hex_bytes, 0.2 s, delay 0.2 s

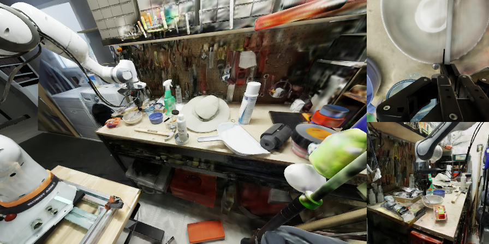R -384 381 782, -3 100 -5, -71 1 70, 11. Camera 449, -4 57 82, 100 8 0

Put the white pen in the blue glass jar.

7FF7FB8048017F6803FFF
